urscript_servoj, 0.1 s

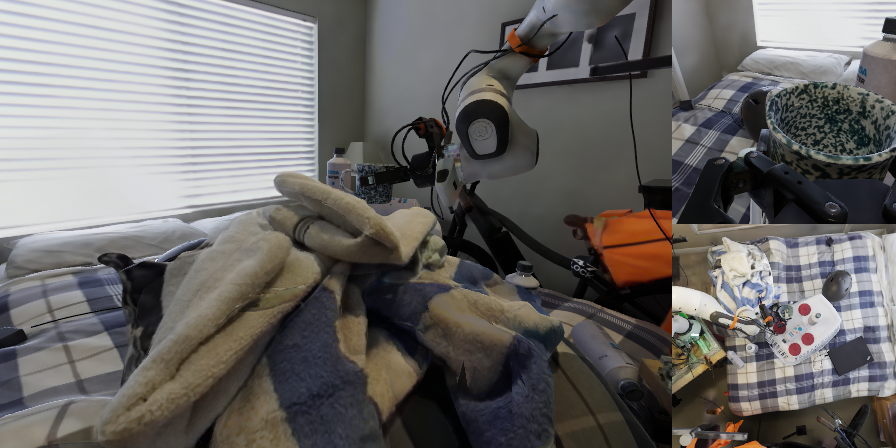R joints -26 17 -12 -120 139 138 33, 628 -386 374, 95 -19 -24, -20 -98 -4, 87. Camera 439 432 479, 30 -92 -24, -95 -31 1
servoj([-0.4483, 0.3050, -0.2072, -2.0919, 2.4234, 2.4117, 0.5764])
rq_move(3)

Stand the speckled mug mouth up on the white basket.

servoj([-0.4454, 0.4012, -0.2142, -1.9787, 2.5044, 2.4247, 0.5367])
rq_move(120)
